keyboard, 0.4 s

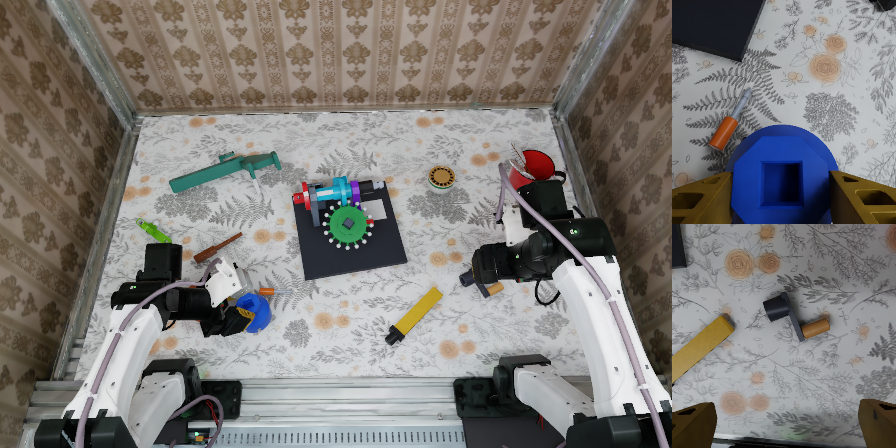R 283 782 354, -6 96 28, 99 3 10, 71. L -196 868 320, 68 70 23, 42 -11 -90, 44. Camera 965, -2 87 50, 100 2 0

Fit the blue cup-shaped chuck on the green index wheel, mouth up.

R> a34 r21 w34 i13 q6 j4 z22 L> d16 r42 w27 k10 q8 l7 x44
